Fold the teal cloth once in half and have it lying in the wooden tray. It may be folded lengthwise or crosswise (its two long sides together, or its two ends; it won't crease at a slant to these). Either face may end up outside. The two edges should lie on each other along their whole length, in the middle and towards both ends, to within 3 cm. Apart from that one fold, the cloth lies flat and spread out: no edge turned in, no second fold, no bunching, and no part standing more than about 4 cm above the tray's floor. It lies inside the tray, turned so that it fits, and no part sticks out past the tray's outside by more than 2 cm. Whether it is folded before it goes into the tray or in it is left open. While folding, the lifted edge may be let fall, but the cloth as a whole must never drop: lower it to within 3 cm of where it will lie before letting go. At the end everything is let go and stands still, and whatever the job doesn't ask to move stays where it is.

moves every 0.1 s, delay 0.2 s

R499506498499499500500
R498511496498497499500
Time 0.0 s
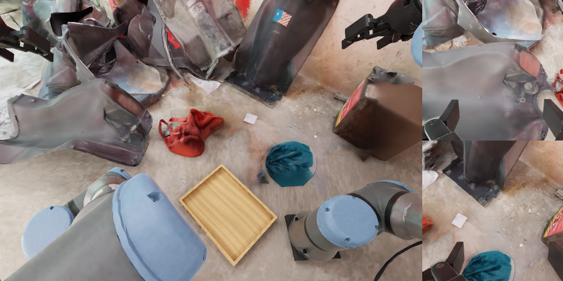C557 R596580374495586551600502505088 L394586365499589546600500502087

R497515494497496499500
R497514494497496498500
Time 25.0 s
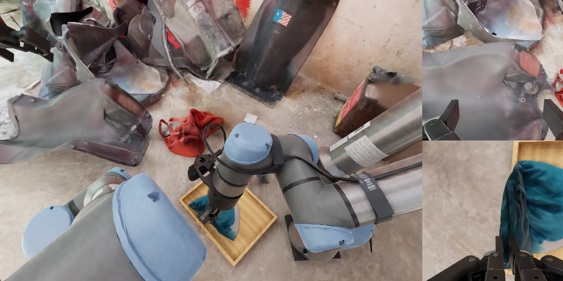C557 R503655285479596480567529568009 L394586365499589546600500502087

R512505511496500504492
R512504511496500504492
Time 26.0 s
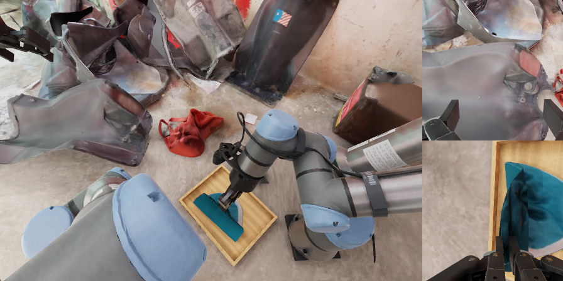C557 R513660294467589470563545564009 L394586365499589546600500502087

R509510508497500503492
R509511508497500503492
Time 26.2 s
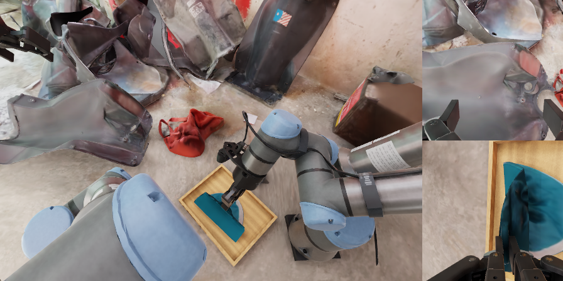C557 R514661295464588468561548563009 L394586365499589546600500502087

R509511508497500503492
R509511507497500503492
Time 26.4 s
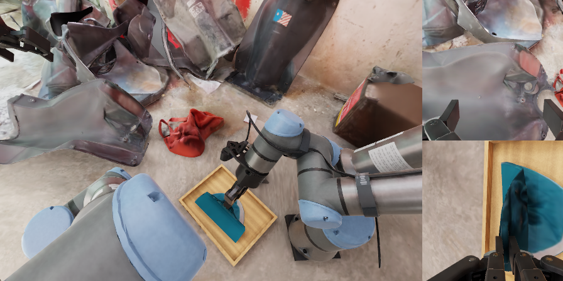C557 R515663297463587466560550562009 L394586365499589546600500502087

R508509507497500503492
R507508506497500503492
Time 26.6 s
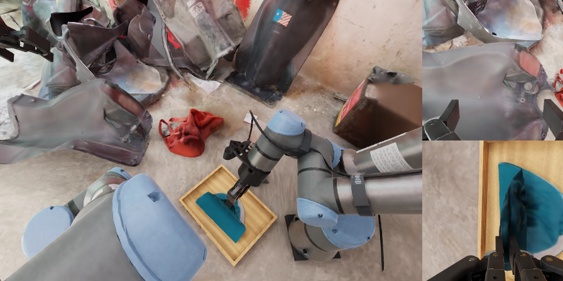C557 R517665298461585464559553561009 L394586365499589546600500502087

R506507505497500503492
R506506504498500502492
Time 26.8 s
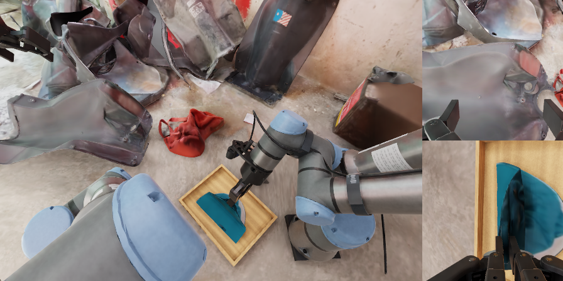C557 R518666299460584463558555560009 L394586365499589546600500502087

R506505505498500502492
R506504505
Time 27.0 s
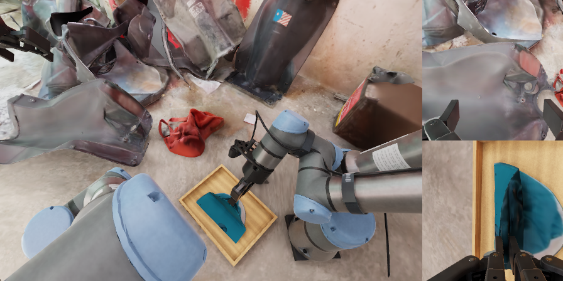C557 R520668300458582461557557559009 L394586365499589546600500502087

R506504505498500501492
R505503504
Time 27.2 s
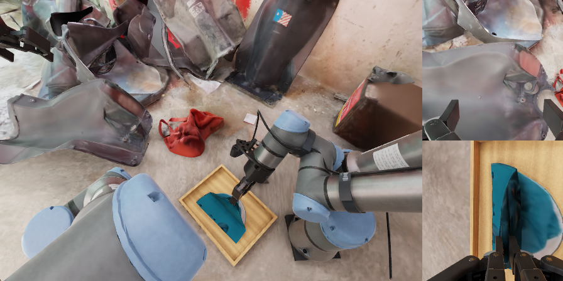C557 R521669301457581461556558559009 L394586365499589546600500502087

R505503504498500501492
R503502503
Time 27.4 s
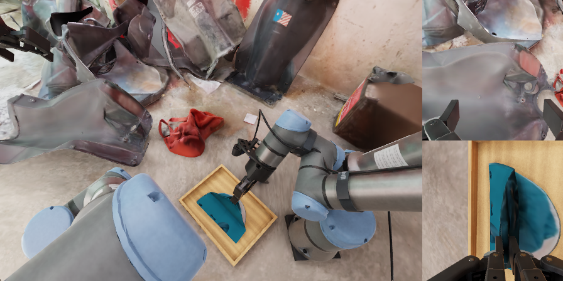C557 R522669302456580460556559558009 L394586365499589546600500502087

R503502503499500502492
R503502502
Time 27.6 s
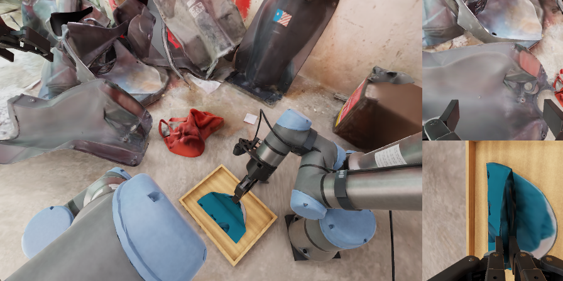C557 R523670303456580459556560557009 L394586365499589546600500502087

R503502502
R503502502499500501492
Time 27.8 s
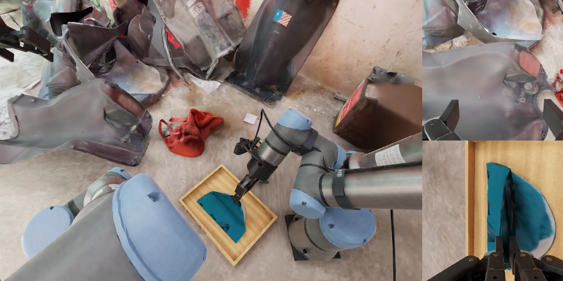C557 R523670303455579459555561557009 L394586365499589546600500502087

R503502502
R503502502
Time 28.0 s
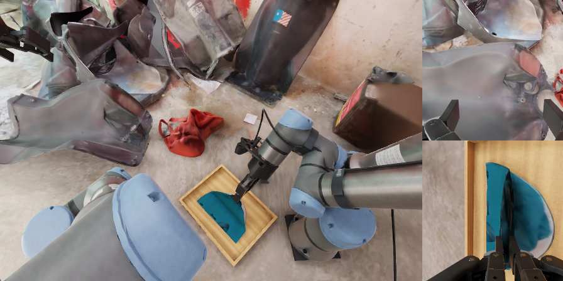C557 R523670304454579459555561557009 L394586365499589546600500502087

R502501501
R502501501
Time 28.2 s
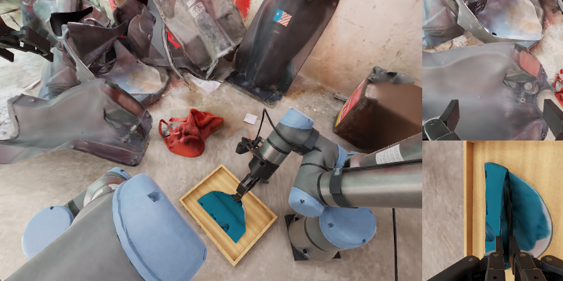C557 R524671304454578458554562557009 L394586365499589546600500502087

R502501501499500501492
R502501502
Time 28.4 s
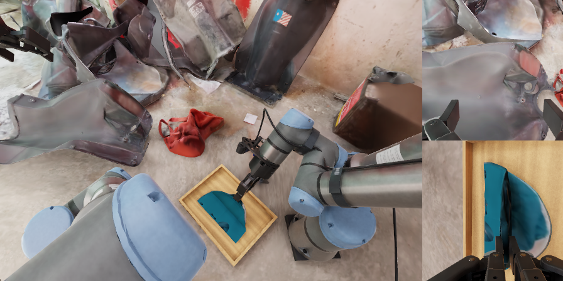C557 R524671305454578458554562557009 L394586365499589546600500502087

R502502502
R502502502
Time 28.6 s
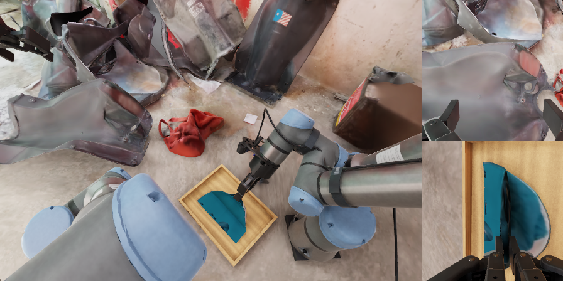C557 R525671305454578458554562556009 L394586365499589546600500502087

R502501501499500500492
R502501501
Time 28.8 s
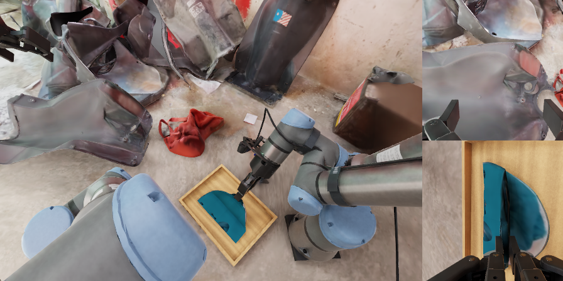C557 R525672305453577458554563556009 L394586365499589546600500502087

R502501501
hold
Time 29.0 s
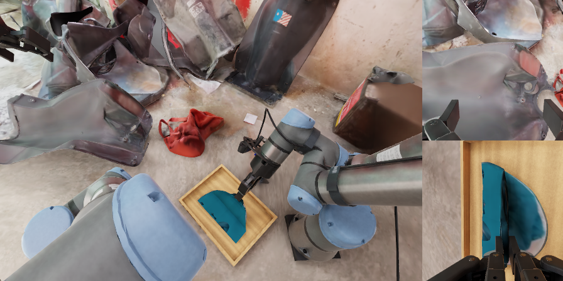C557 R525672305453577457554563556009 L394586365499589546600500502087

hold
hold
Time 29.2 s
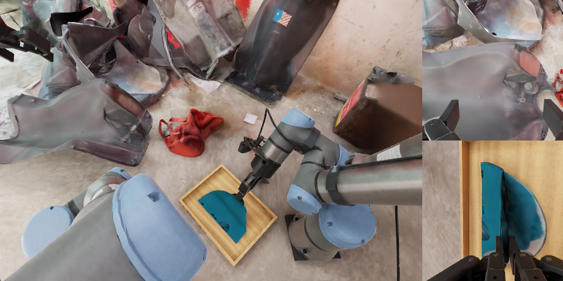C557 R526672306453577457554564556009 L394586365499589546600500502087

hold
R500500501500500501540
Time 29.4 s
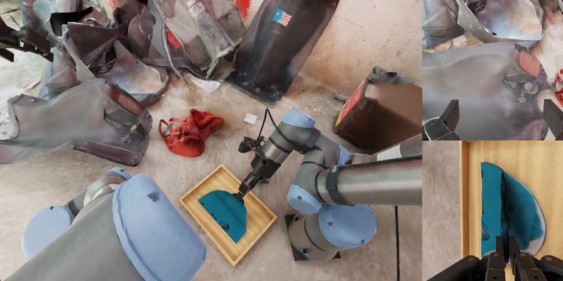C557 R526672306453577457554564556009 L394586365499589546600500502087

R500500501500500501540
R500499500500500501540
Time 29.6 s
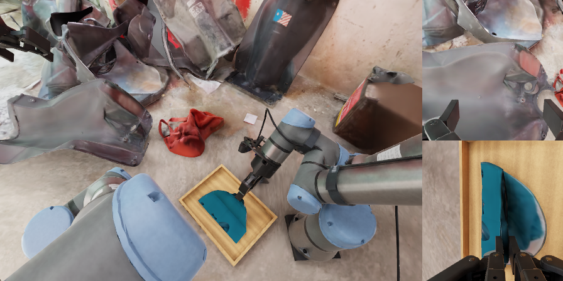C557 R526672306453577457554564556009 L394586365499589546600500502087

R500500499499500500531
R500500499500500500518
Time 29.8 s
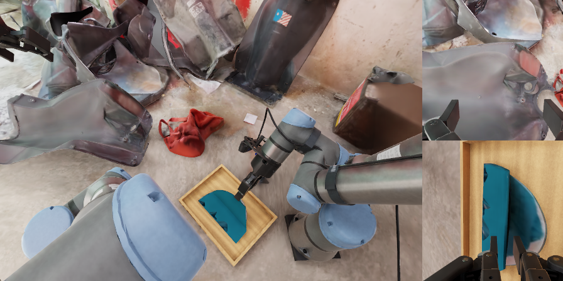C557 R526672306452577457553564556026 L394586365499589546600500502087

R500501500500500500506
hold
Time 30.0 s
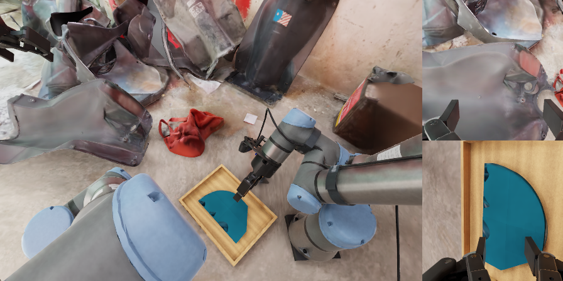C557 R526672306452577457553564555047 L394586365499589546600500502087

hold
hold
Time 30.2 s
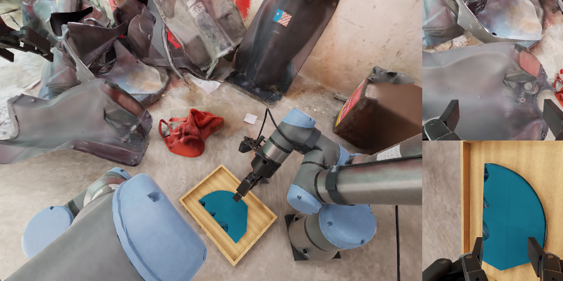C557 R526672306452577457553564556050 L394586365499589546600500502087

hold
hold
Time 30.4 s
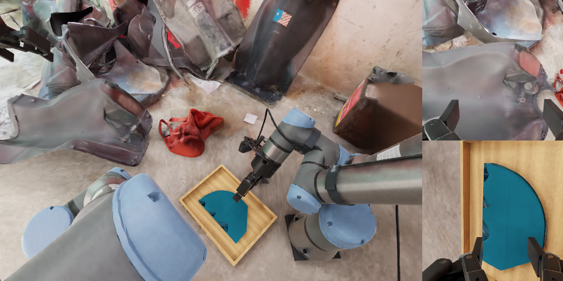C557 R526672306452577457553564555050 L394586365499589546600500502087

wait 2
R500494500501500498500
R500488500503500497500
R499483501504500496500
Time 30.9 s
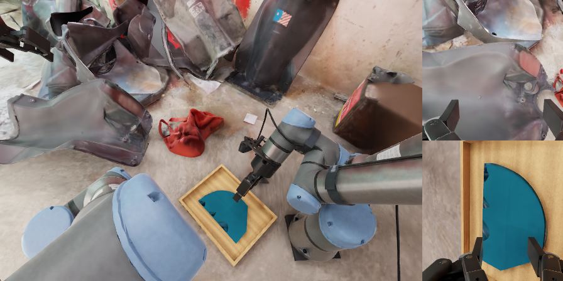C557 R526672306453577457553564555050 L394586365499589546600500502087

R500483501504500496500
R500483501504500496500
